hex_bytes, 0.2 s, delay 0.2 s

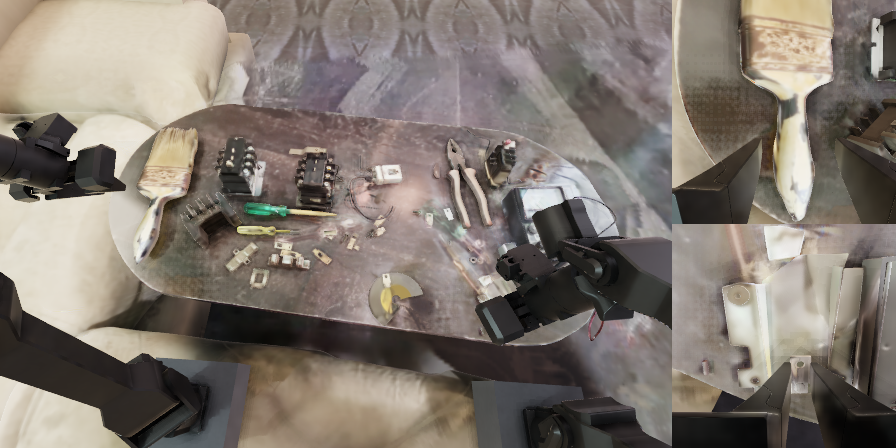R 306 566 105, 0 100 -1, 94 0 34, 9. L -392 480 300, 31 92 25, 95 -31 -4, 45. Camera 590, 0 90 44, 100 0 0

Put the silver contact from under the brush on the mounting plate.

80080582E800800800FFF8008008008008008007BA
